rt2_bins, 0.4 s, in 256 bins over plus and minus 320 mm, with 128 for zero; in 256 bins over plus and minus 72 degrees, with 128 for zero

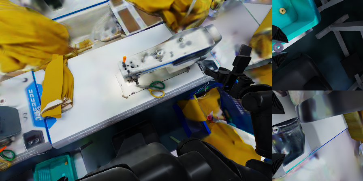R 269 -662 65, 64 -30 -71, -42 -91 1, 77. L -5 487 -125, 34 -43 -84, -59 -79 16, 19. Camera 204 -117 699, 19 -8 -98, -40 -92 0

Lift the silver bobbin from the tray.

0 128 128 128 128 128 128 45 135 156 108 143 122 166 255
